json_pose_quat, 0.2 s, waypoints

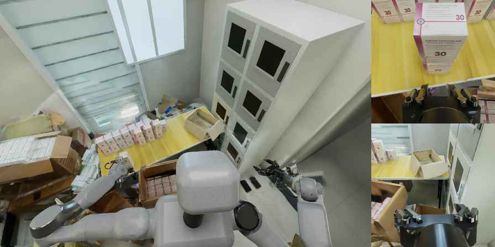R 300 -445 264, 74 32 -60, 40 -92 0, 88. L 411 419 53, 41 10 -90, 24 -97 0, 41. Camera -119 21 1212, 63 -3 -77, -8 -100 -2
{"right": {"position": [0.300, -0.445, 0.264], "rotation": [0.089, -0.875, -0.182, -0.439], "gripper": 0.088}, "left": {"position": [0.411, 0.419, 0.053], "rotation": [0.026, -0.969, -0.116, -0.217], "gripper": 0.041}}

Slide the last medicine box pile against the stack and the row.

{"left": {"position": [0.412, 0.421, 0.054], "rotation": [0.027, -0.969, -0.115, -0.218], "gripper": 0.040}}
